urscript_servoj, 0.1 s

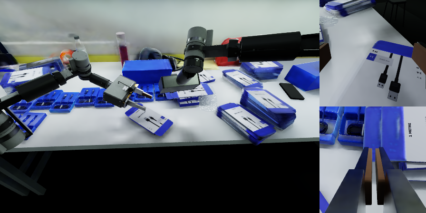R joints 20 98 -20 -68 79 60 73, 705 -53 104, 63 13 -77, 20 -98 0, 3. L joints 9 77 -12 -56 -146 67 78, 633 63 98, -26 -91 -31, -96 28 0, 74. Torso joints 406. Base. Camera 134 2 536, 73 0 -68, 1 -100 0
servoj([0.3431, 1.7185, -0.3559, -1.1813, 1.3756, 1.0459, 1.2734]) # right
rq_move(246) # right
servoj([0.1576, 1.3423, -0.2045, -0.9811, -2.5480, 1.1648, 1.3630]) # left
rq_move(0) # left
set_torso([0.406])
set_base([0.000, 0.000, 0.0000])

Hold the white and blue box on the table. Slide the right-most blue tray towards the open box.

rq_move(247) # right
set_base([0.001, 0.010, -0.0076])
